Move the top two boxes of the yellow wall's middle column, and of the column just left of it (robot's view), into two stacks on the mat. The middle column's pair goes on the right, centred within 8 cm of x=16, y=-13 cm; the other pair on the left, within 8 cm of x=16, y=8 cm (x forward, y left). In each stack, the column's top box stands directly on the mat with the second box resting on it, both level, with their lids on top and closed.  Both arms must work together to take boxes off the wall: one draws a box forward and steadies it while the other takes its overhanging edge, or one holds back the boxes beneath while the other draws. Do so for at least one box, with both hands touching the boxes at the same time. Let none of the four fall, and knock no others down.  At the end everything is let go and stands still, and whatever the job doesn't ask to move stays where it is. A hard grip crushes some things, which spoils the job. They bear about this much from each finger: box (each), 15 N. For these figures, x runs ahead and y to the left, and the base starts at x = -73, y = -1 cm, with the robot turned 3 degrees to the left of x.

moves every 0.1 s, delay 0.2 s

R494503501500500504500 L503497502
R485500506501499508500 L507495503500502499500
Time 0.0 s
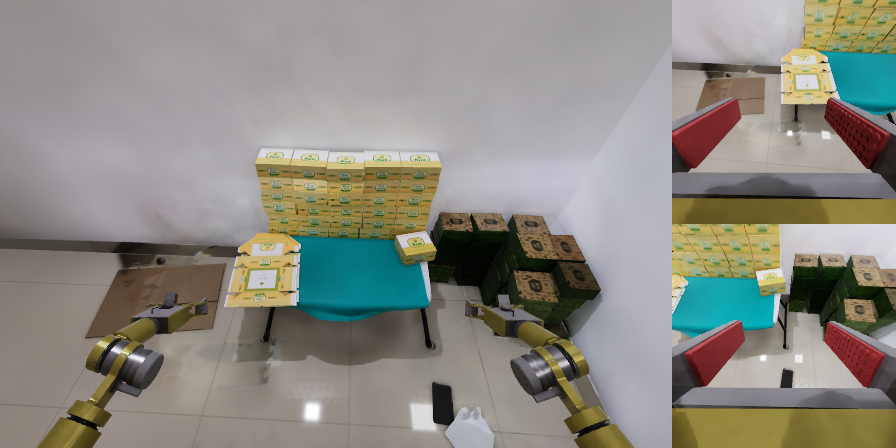C545 R606703375501568574600501497084e611644233 L395703376498568573600501502085e393645235 E500545

R485500507501499508500e525497508 L508494504
R487498507501499506500e529496508 L505495503
R487499506500498506500 L506495503499502499500
R485500506500498508500 L507494504
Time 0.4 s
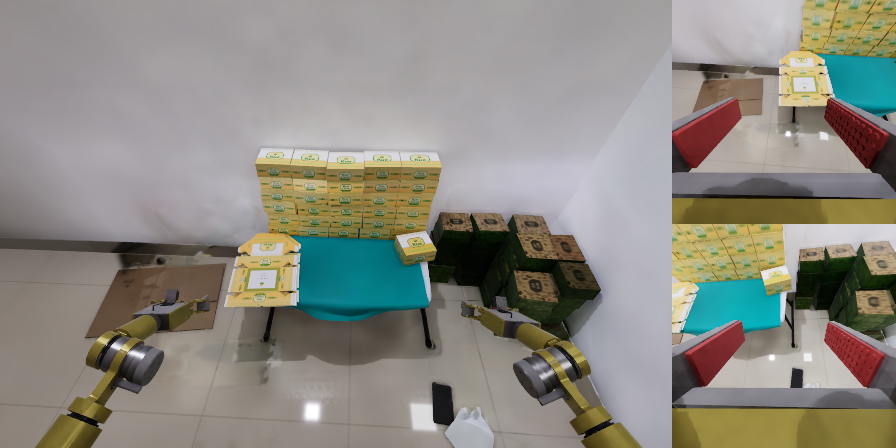C545 R603706375495568573599510497084e616644234 L397701377499568573600499502085e392645236 E500545

R485500507501499508500 L507493505500502499500
R486499506501499507500 L506495504
R486499506501499507500e517496507 L505495503
R485500506501499508500e518495509 L507494504500502499500
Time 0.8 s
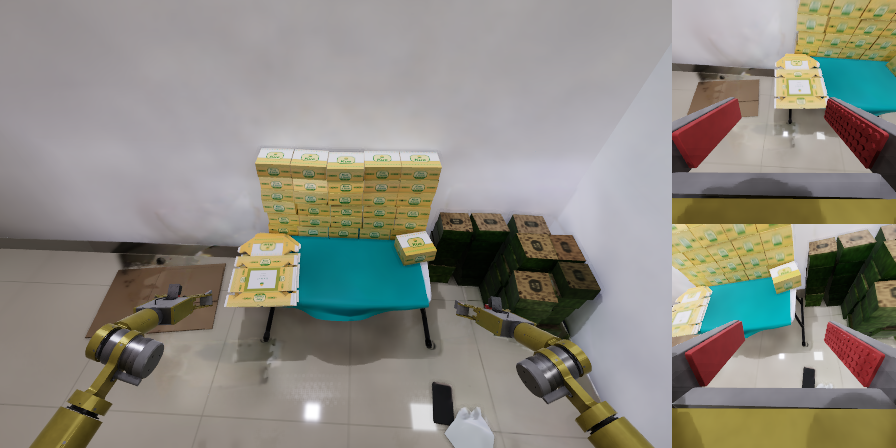C545 R598708376487568572598521498084e621643237 L400698379502568573600497500085e392644239 E500545

R485501506501498508500 L507494504
R487499506501499507500 L506495503500502500500
R486499505500499506500 L506495503
R483500506500499508500 L507495504499502499500
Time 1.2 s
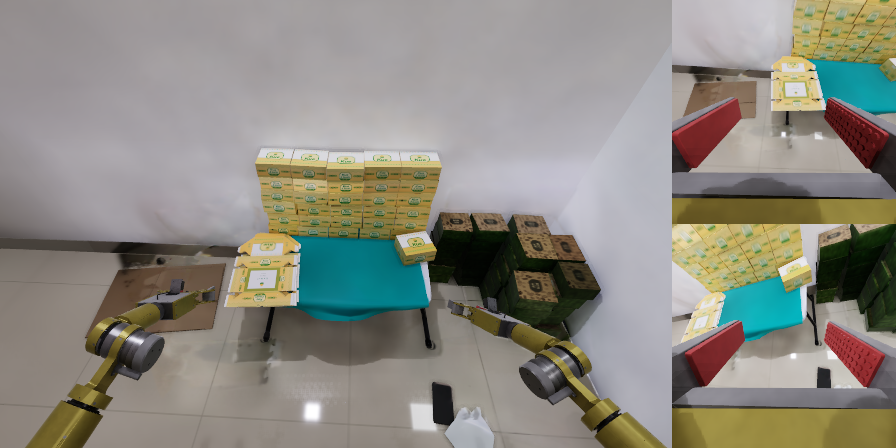C545 R593710377479566572595532499084e627641239 L403695381504568574600495498085e391644241 E500545

R483499507501499509500 L508494504
R487499506501499507500 L505494503500502499500
R487499505501499506500 L506495503
R484500506501498508500 L506495504500502500500
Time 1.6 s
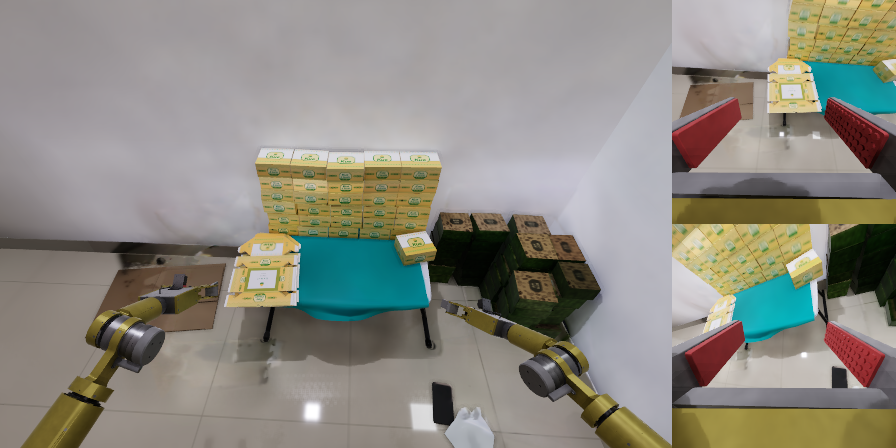C545 R588712378471564572591542499084e630640242 L406692382507568573600493497085e391644243 E500545

R483500506500498509500 L508493505
R488499506500499506500 L506495503500502499500
R487499506501499506500 L505495503
R484499506501499508500 L506495503499502500500
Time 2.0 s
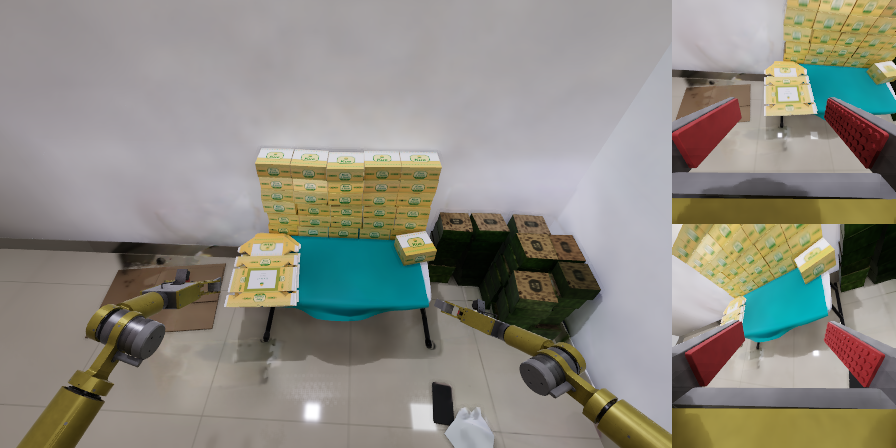C545 R583715379463561571585552499084e634638246 L408689384509567573600492495085e391644245 E500545

R484500506501499509500 L508494504499502499500
R486499505501499507500 L506495504
R487500505500499506500 L506495503500502499500
R484500506500499508500 L507494503
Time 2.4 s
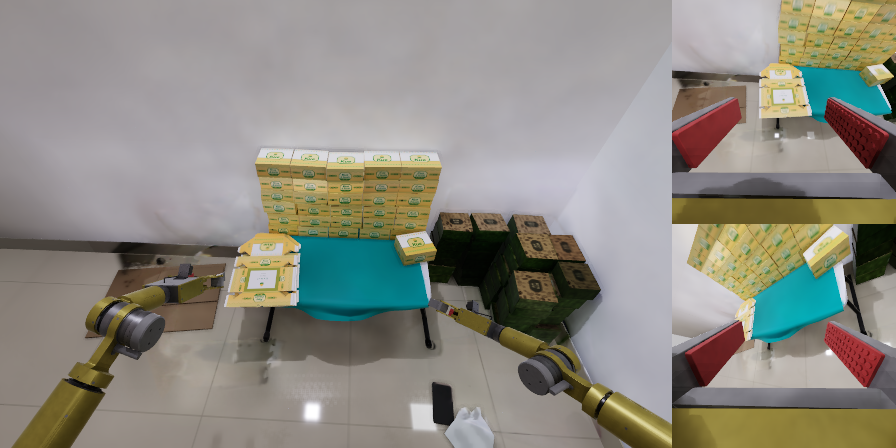C545 R578716380456556570579562500084e638635252 L411686386512567573599490493085e390643248 E500545

R484500506501498508500 L507494504
R486499504501498506500 L506495504500502499500
R486501503500498506500 L506495503
R484500505500499508500 L506495503500502500500
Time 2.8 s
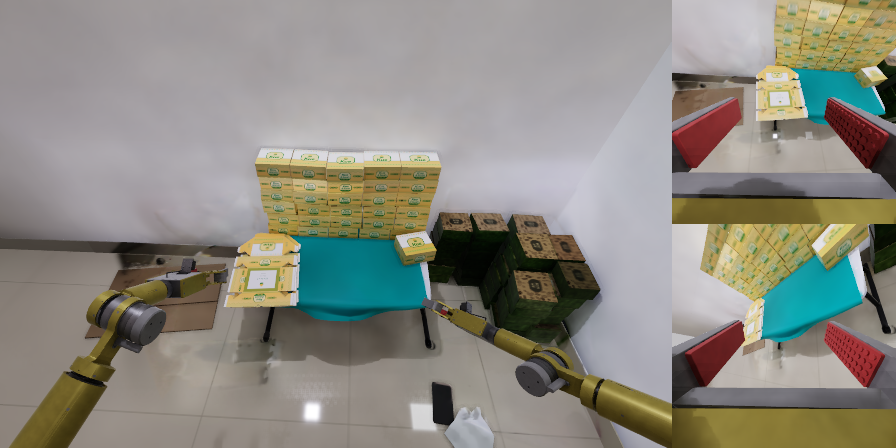C545 R572718381450551570572570501084e642629263 L414683388514567573599488491085e390643250 E500545

R485501506501498507500e488496521 L507493504
R486500505501498506500e485502511 L506495503500502499500
R484500504501499506500 L506495503
R483501504500499508500 L507495503499502499500
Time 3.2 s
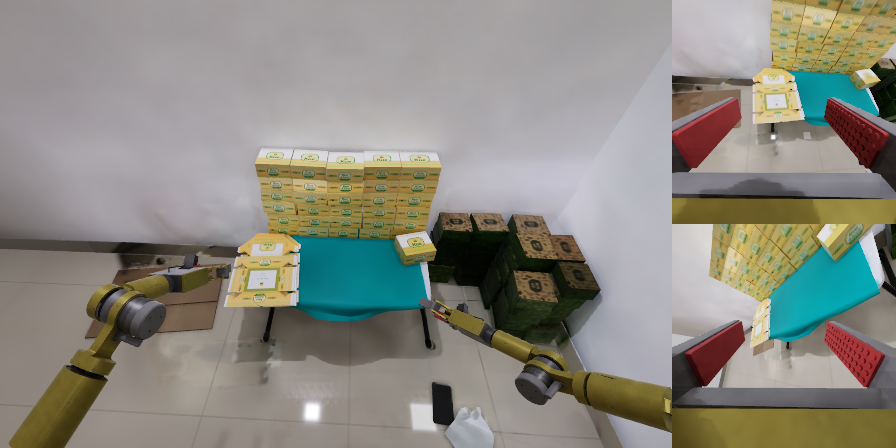C545 R569721383444546569564577500084e640625273 L417680390517566573599487489085e390642253 E500545

R481501504500498509500 L508494504
R484499505501499507500 L505495504
R484500505501499506500e467509506 L506495503500502499500
R483500505501499508500e442507515 L507494503
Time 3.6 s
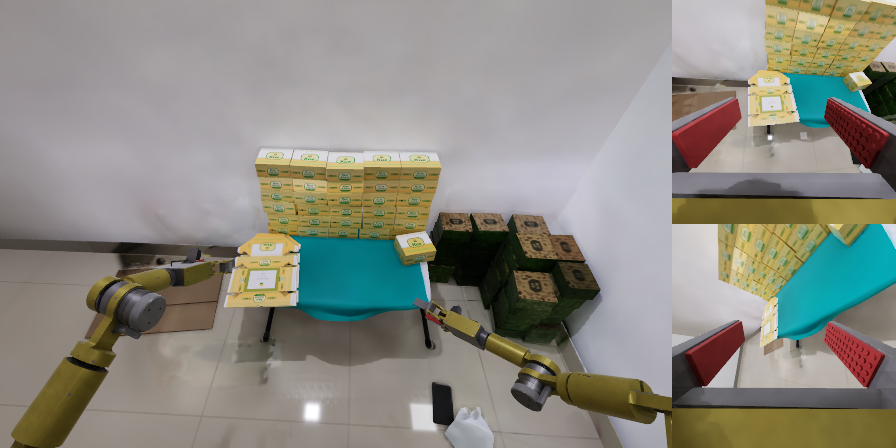C545 R565723383439540568554584500084e630627279 L420677392519566573598485488085e390642255 E500545

R481500505501499509500 L507494504500502500500
R481499505501498506500 L506495503
R485502505500498506500e499521500 L506496504500502499500
R484501506500499508500e496523500 L508495504
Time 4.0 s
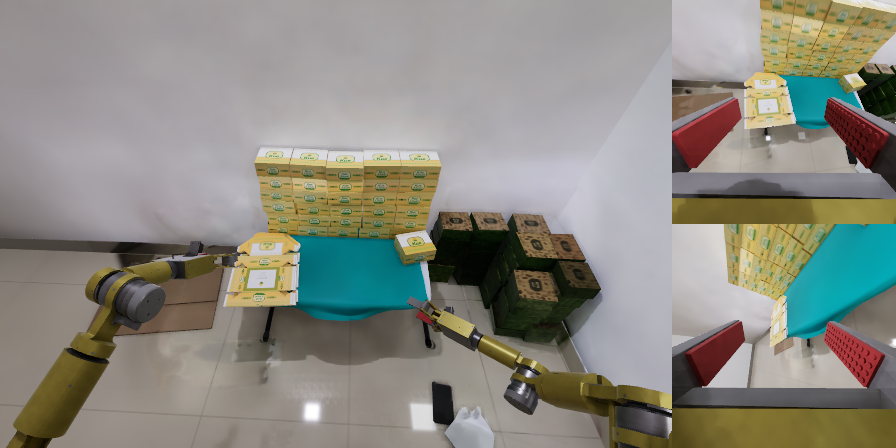C545 R558723384434533568545589500084e614630283 L422673393521565573598484486085e390642259 E500545

R487501508501500509500 L507495504500502499500
R486501505501499507500 L506497504
R486501505501499507500 L506497504
R484501505501499509500 L507495504500502499500
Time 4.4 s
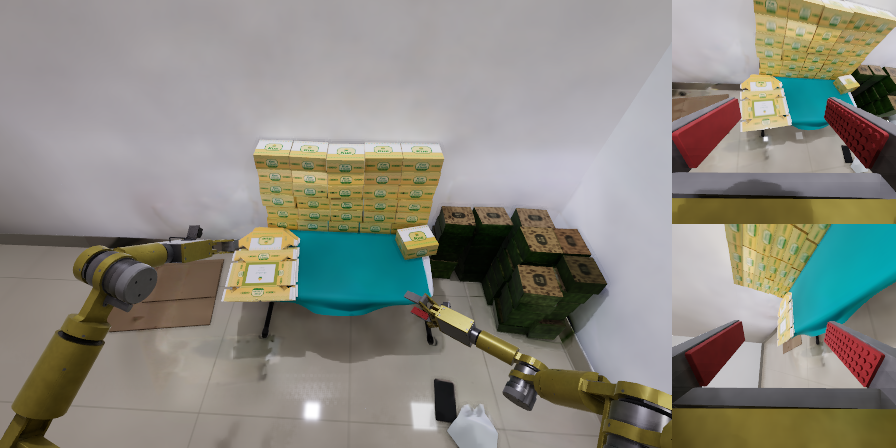C545 R559717384431527567536593499084e616630282 L429661393524565572597482484085e394640264 E500545

R484502505501499508500 L507495504
R485501506501499507500 L506496504
R487500505501499507500 L505497504500501499500
R488500504501499506500 L505497503
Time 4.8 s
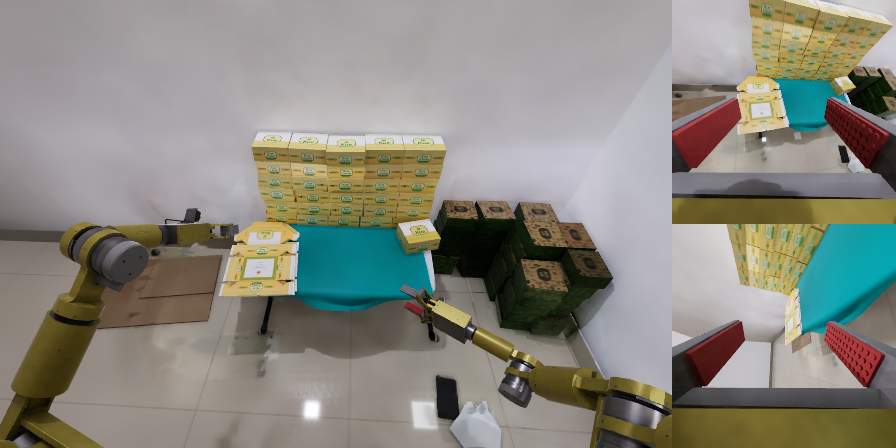C545 R551710386428520566526597499084e612629285 L429649396526564572597481483085e392636272 E500545

R489500504501499505500 L504497503500502500500
R489498504501499505500 L504498502
R490498504501499505500e492514503 L503499502
R490498504501499505500e491512503 L504499501500501500500
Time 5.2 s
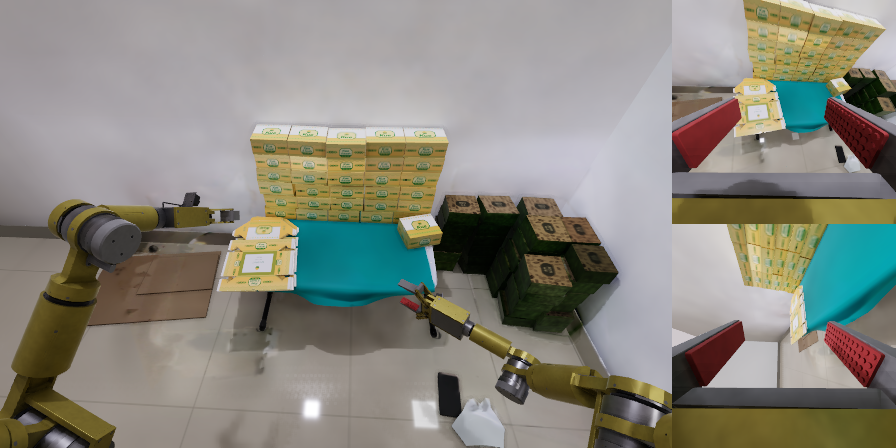C544 R546705389427514567518598498084e608629287 L430640403529564571596479479085e389633285 E500545

R492498504501500504500 L503500501
R493497503501500503500 L502500501
R492496503501499503500 L502499500500501500500
R492497503501499503500 L503500501
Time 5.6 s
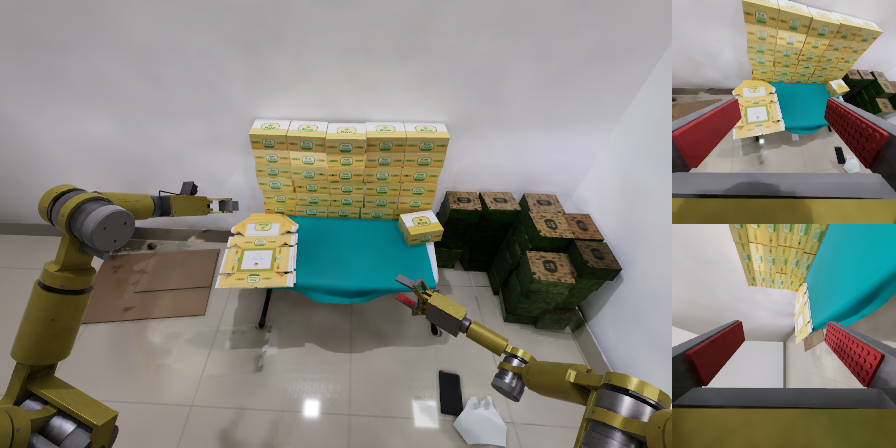C545 R542703386425510566512599499084e606632285 L430636398529563572596479480085e390633282 E500545

R493496503501499503500 L502501501e506505506
R493496503501499503500 L502500500499501500500e506503504
R493496503502499503500 L504500500
R494497503 L501501501
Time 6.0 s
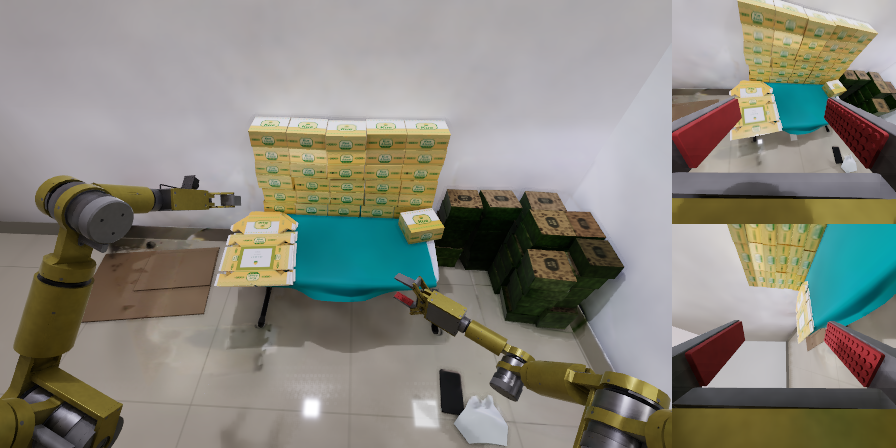C545 R538697388424508565509600498084e603627287 L429627399530563572595478480085e389627285 E500545

R494496503501499503500 L501500500
R494496503 L501501500500501500500
R494496503 L501501500
R494495503501500502500 L501501500
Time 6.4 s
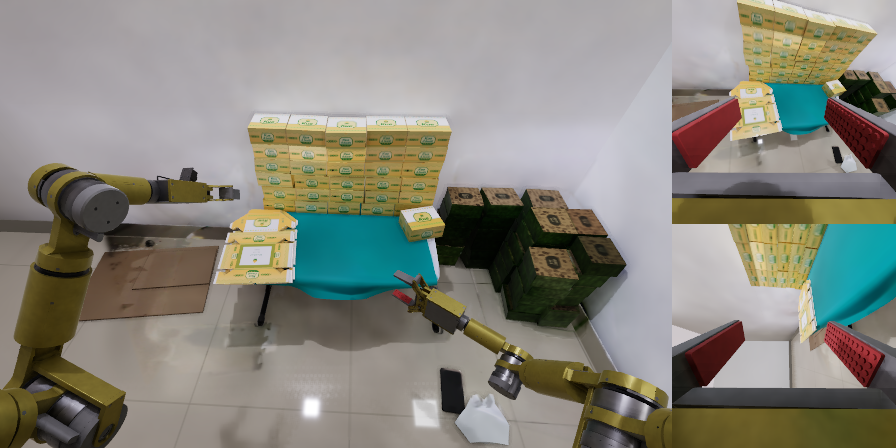C545 R538698387425506565506600498084e603630285 L430627399531563571595478478085e390628288 E500545

R494495502501500503500
R494496502502499503500 L501501500
R495496503 L501501500
R495496503501499502500 L501501500500501500500
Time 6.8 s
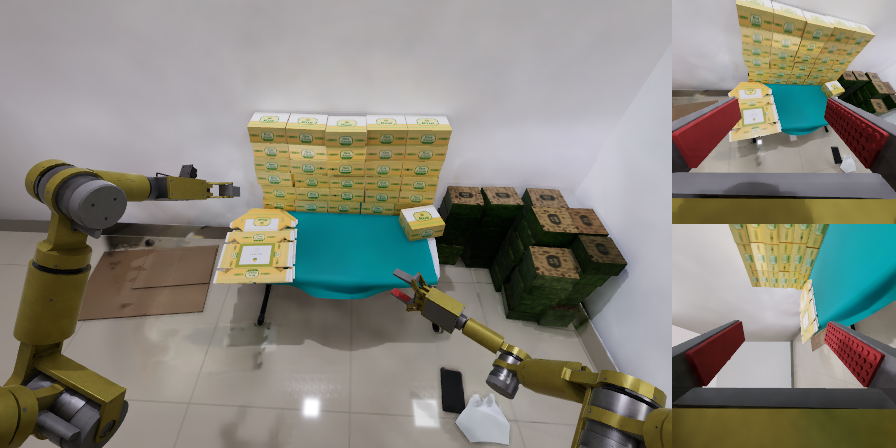C544 R536691392424504565504600498084e602625290 L430620404531562572595478478085e390622293 E500545

R494495502 L501501500
R494496502501500502500 L501501500
R495495502
R496495502 L500502499
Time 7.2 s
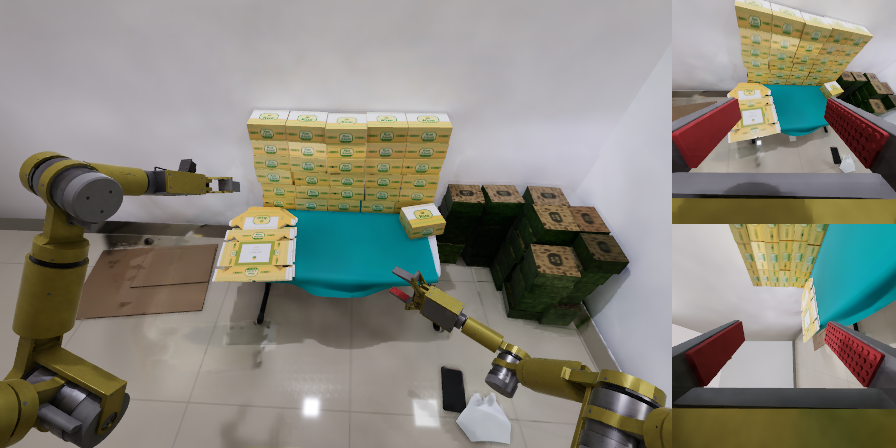C544 R539687391424503565502600498084e605623289 L434615403532562572595477477085e394619294 E500545

R496494502 L500503499
R496494502 L500502499
R498497502
R499499501
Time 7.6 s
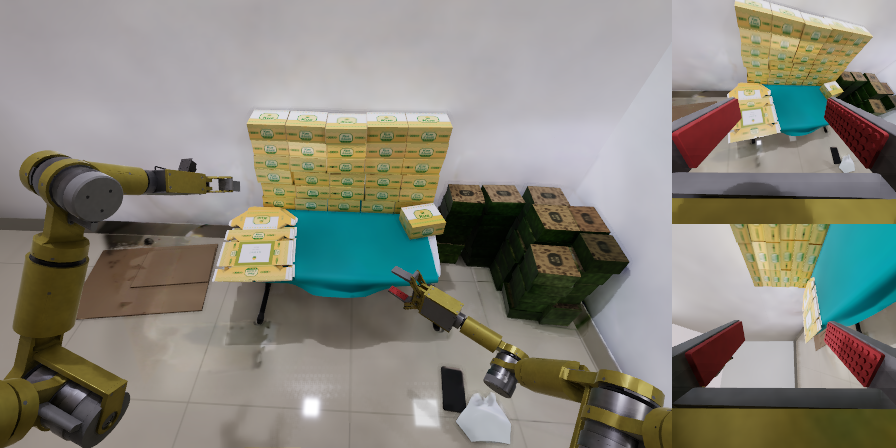C544 R538687391424502565501600498084e605623289 L434615403532562572595477478085e394619294 E500545

hold
hold
B505502499
B509504498
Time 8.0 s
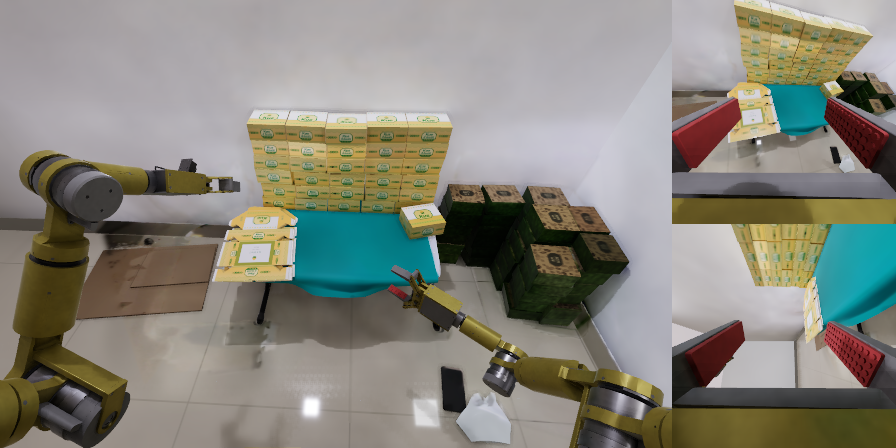C544 R538686391424501565501600499084e605623289 L435615403532562571595477477085e394619294 E500545

B514505497
B517507496
B518507495
B518507495
B517507495
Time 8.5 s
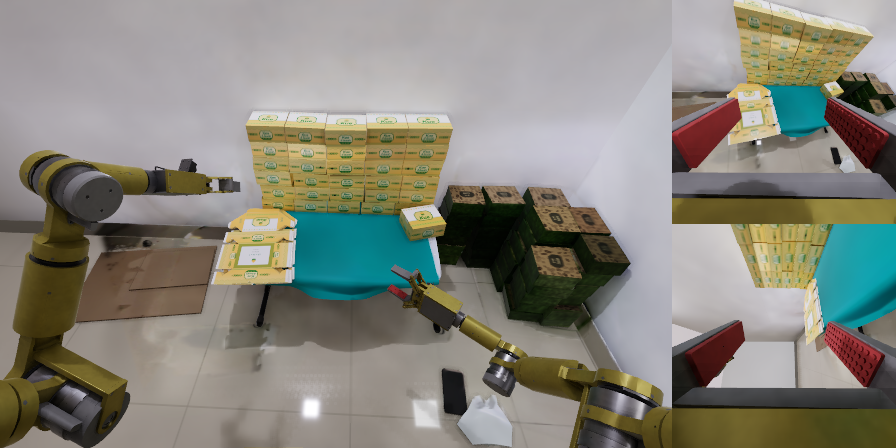C545 R538692390424501565501600499084e605629288 L435621401532562571595477478085e394625292 E500545

B517507495
B517507495
B517507495
B518507496
